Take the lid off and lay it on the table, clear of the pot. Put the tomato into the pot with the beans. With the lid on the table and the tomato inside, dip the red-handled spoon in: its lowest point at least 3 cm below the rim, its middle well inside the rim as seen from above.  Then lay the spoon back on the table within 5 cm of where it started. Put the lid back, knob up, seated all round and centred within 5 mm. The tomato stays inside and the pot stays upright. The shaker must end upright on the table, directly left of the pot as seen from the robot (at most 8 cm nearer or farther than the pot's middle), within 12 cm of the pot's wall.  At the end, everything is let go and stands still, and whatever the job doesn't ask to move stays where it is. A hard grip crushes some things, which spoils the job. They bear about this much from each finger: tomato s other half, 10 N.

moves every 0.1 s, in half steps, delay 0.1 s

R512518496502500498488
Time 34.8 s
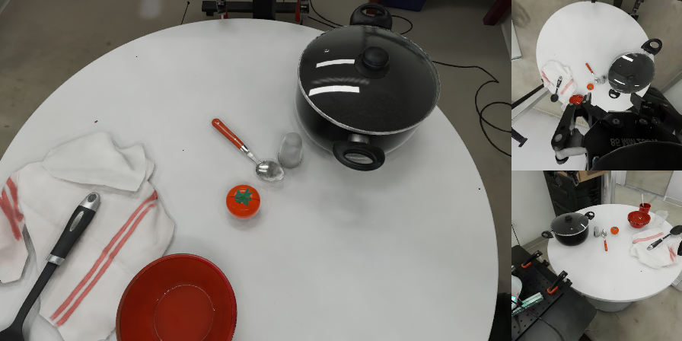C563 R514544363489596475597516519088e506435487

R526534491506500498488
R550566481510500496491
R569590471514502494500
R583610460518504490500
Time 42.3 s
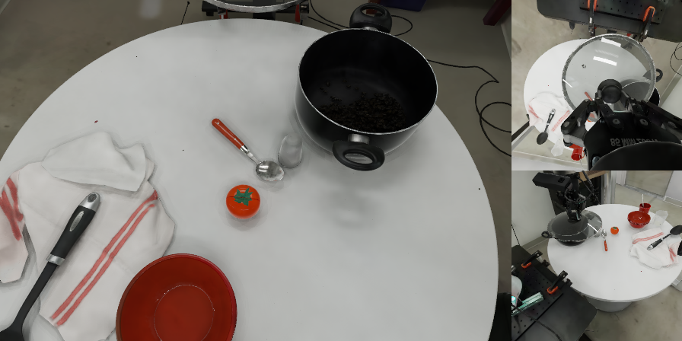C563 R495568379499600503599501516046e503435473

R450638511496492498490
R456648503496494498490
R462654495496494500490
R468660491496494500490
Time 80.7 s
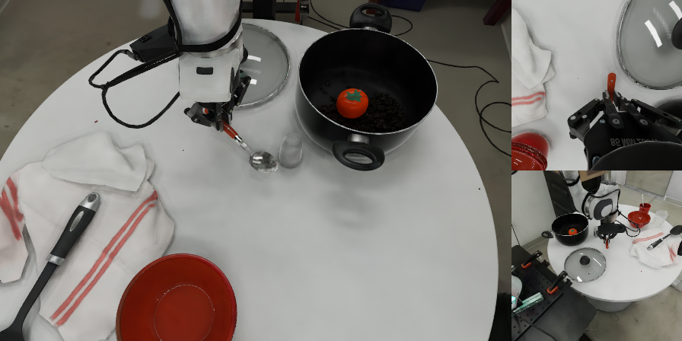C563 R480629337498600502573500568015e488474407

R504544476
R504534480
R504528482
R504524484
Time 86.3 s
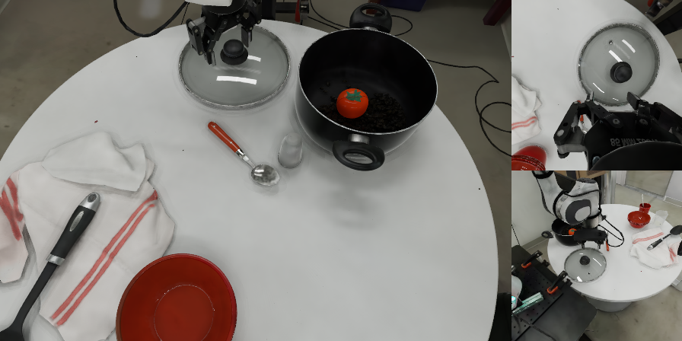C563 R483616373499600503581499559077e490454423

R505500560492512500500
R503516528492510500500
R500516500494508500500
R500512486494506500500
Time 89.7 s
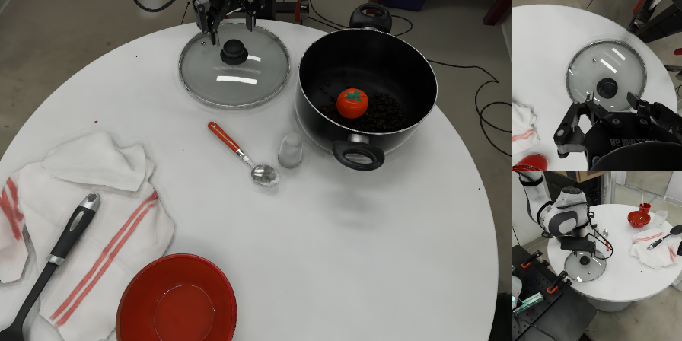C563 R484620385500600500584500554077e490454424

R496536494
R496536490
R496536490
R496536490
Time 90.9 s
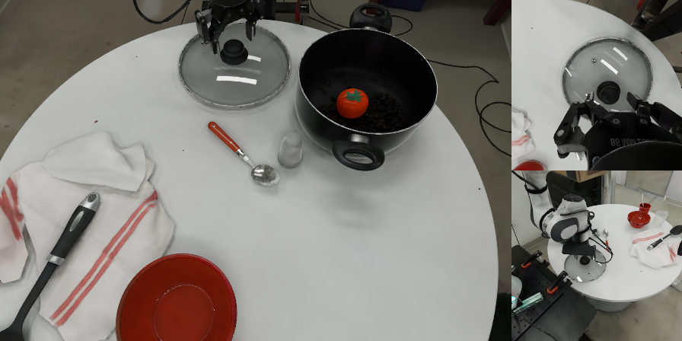C563 R484626384500600500584500554077e489459418

R498508496
hold
hold
R500496500
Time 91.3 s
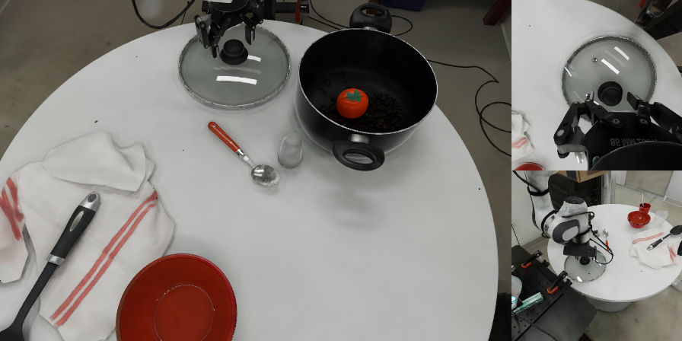C563 R484628384500600500584500554077e489461417

R500496502
R500496502
R500496502
R500496502
R500496502
R500496502
R500496502
R500496502
R500496502
R500496502
R500496502
R500496502
R500496502
R500496502
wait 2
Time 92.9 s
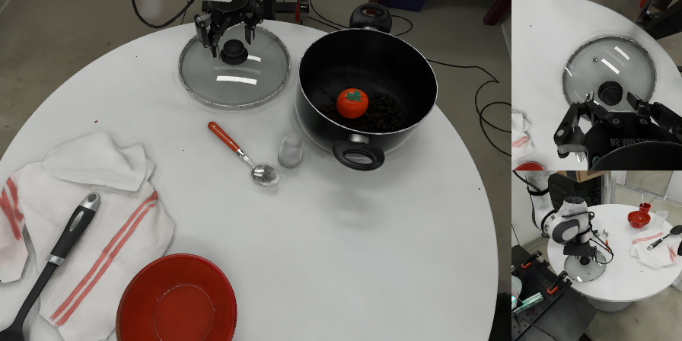C563 R484627384500600500584500554077e489461417

hold
R500500502502500500460
R500502502502500500460
R500502502502500500460
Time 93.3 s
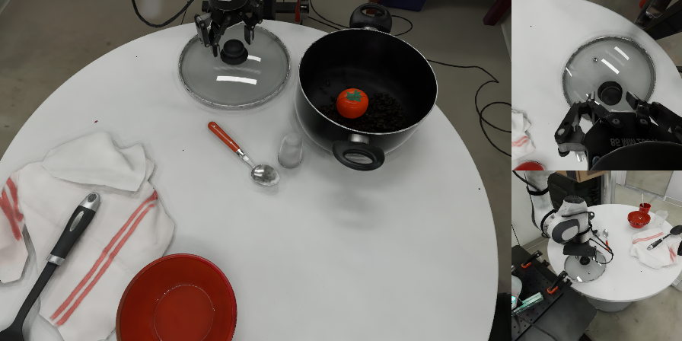C563 R484627384500600500584500554069e489460417

R500502502502500500460
R500502500502500500460
R500502500502500500460
R500502500502500500460
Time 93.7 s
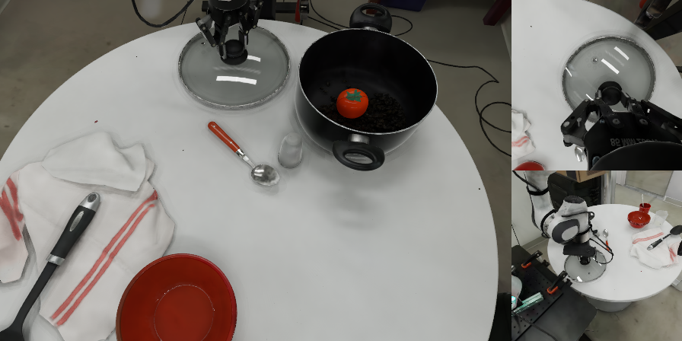C563 R484627384500600500584500554046e489460417

R500502500502500500460
hold
hold
hold
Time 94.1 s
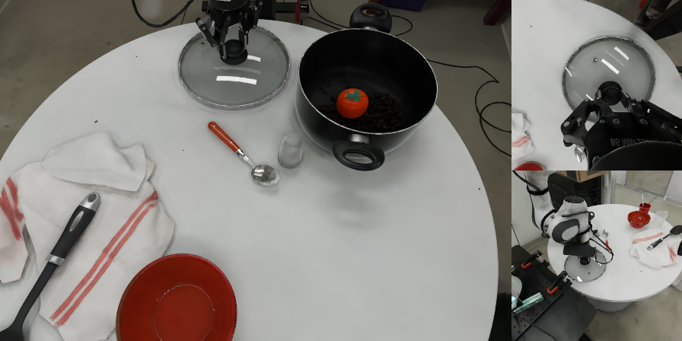C563 R484627384500600500584500554046e489460417

hold
R502482500
R502464500
R502424500498502500490
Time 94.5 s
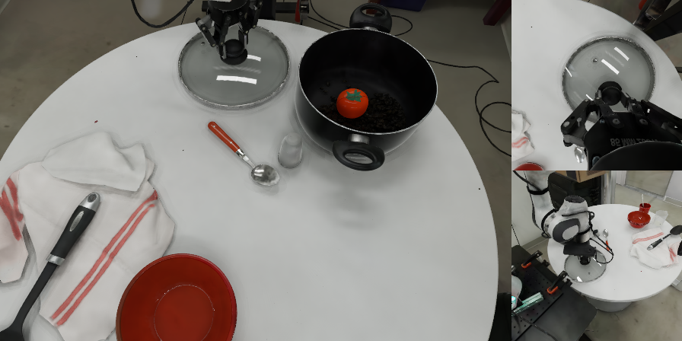C563 R484627384500600501584500554046e489459418

R504386494494504500490
R508346492490508498490
R510320492488510498490
R510306496488512498490
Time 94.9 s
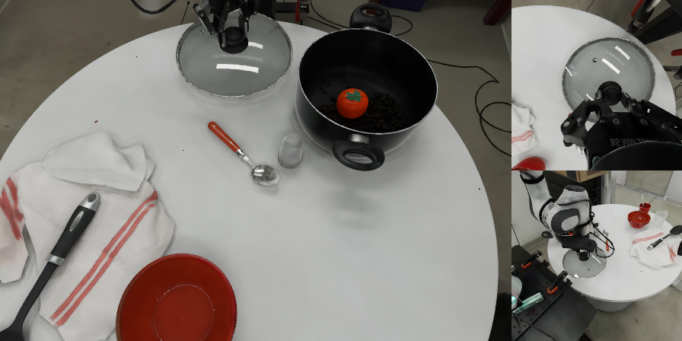C563 R485616383501600503585498553046e491451428

R510304498488512500490
R518308496488510502490
R524314492486510502490
R544326481486510502490
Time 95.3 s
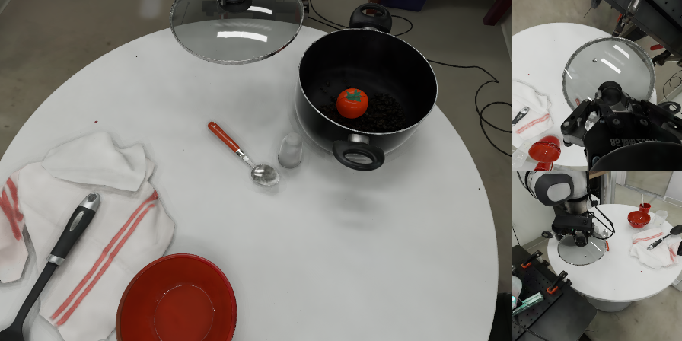C563 R487591382503600501588497548046e498438453

R559338471486510500490
R589380452484512500490
R615420432484514500490
R630474419486516498490
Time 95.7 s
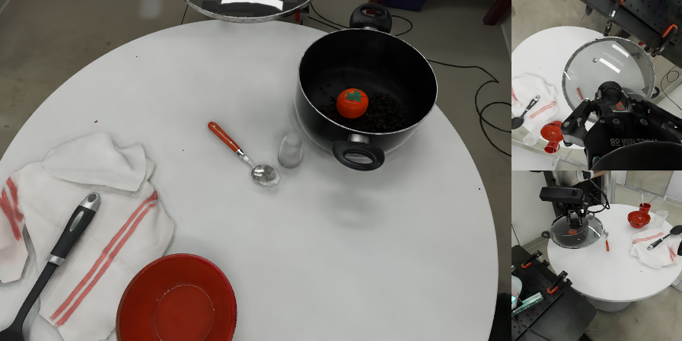C563 R496571379502600498589500546046e508435472

R636514413488516496490
R636540405490516494490
R634556395488516492490
R634564389488516492490
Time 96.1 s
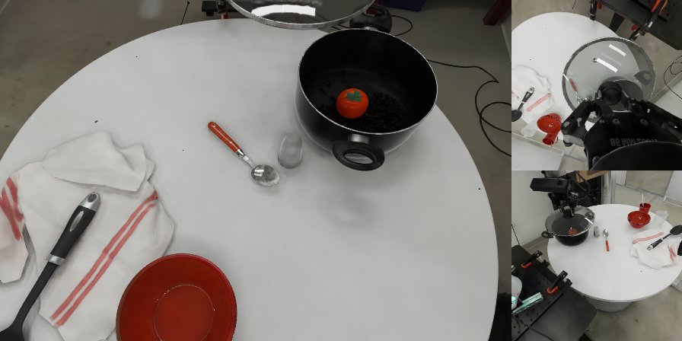C563 R514572372500600495591502541046e510435468

R638568387488516490490
R634566393488514488490
R630564397488514488490
R612558412490512488490
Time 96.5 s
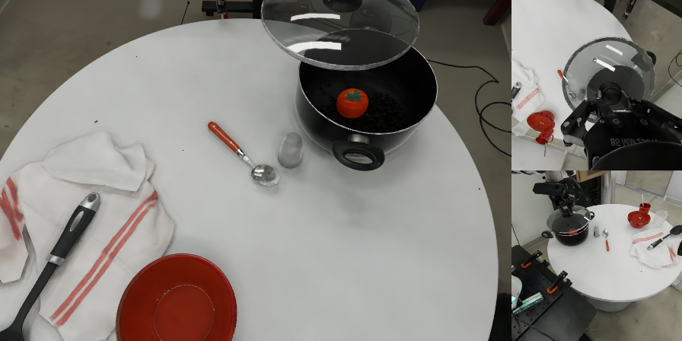C563 R531581362499600493593504537046e506439449

R594554422492510488490
R567546437492508490490
R545540449492506490490
R531528459490506492490
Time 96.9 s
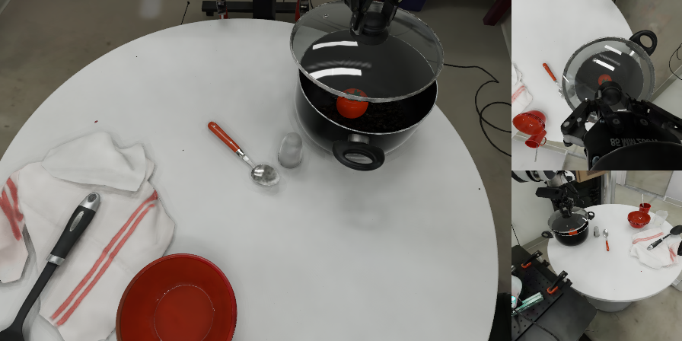C563 R541590356500600493594502535046e505445436

R527520465490504492490
R527508469490504492490
R529498471490504492490
R527492471490504492490
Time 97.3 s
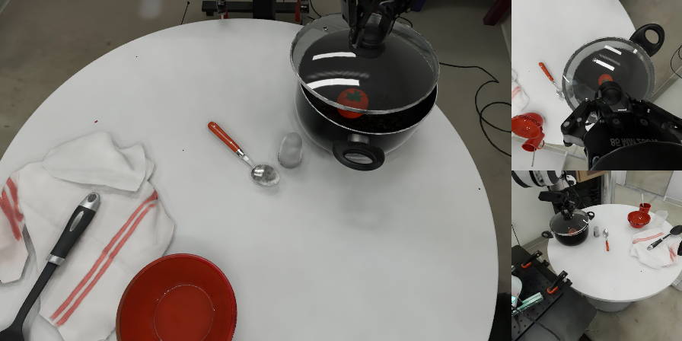C563 R541595355500600493594502534046e505447431

R527490471490504492490
R527490473490504492490
R526492475492504492490
R522494480494504494490
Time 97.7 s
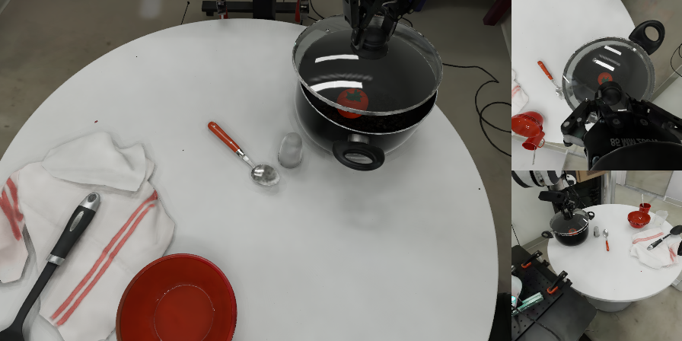C563 R542594354501600491594502534046e505448431

R516498486496502496490
R508500492
R502502498
hold
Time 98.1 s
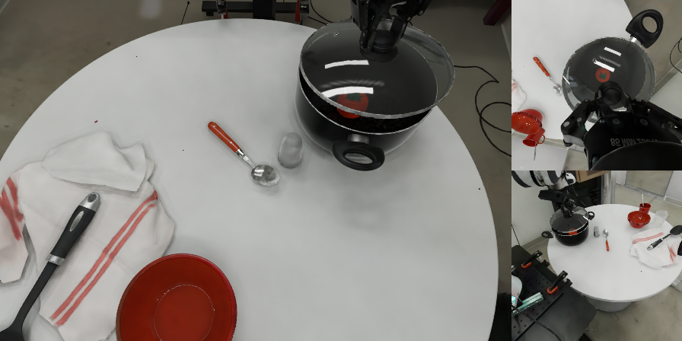C563 R545594351503599489595500533046e505448430

hold
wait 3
R500504502
R502510502
R502512504
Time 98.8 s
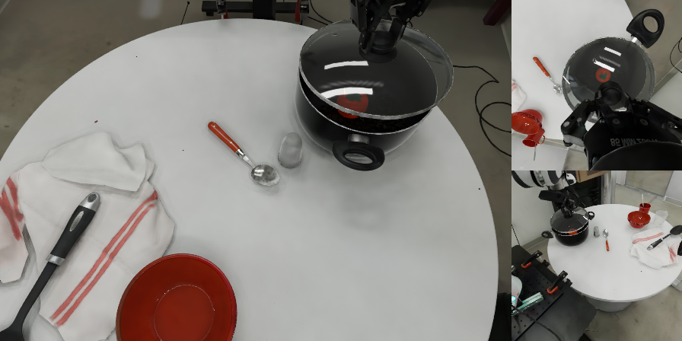C563 R544594351503599489595501533046e505448430

R502514504
R502516502
R502514502
R502512500
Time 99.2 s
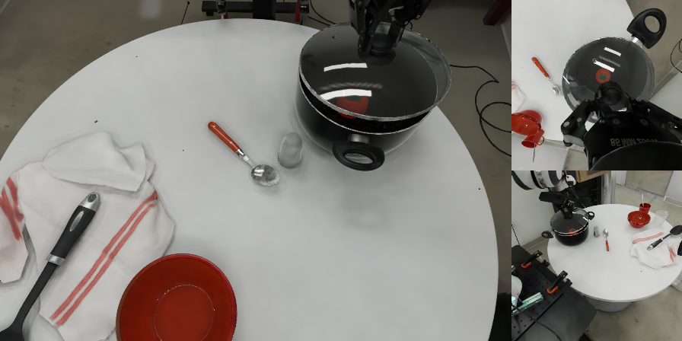C563 R545596352503599489594501533046e506449429

R502508500
R502504498
hold
hold
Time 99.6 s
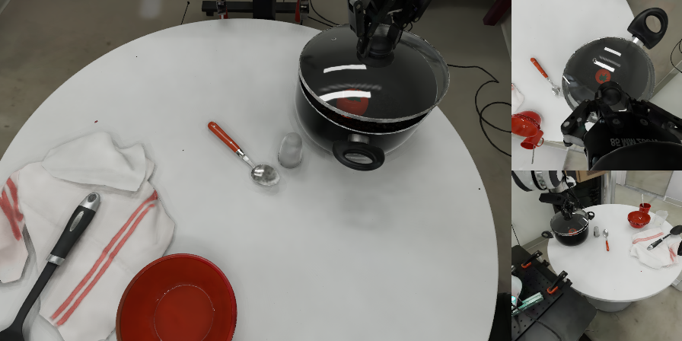C563 R545597352503599489595501533046e506449428

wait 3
R498502504
R498502508
R496502512
R496500514
R494500518
R492500520
R492498522
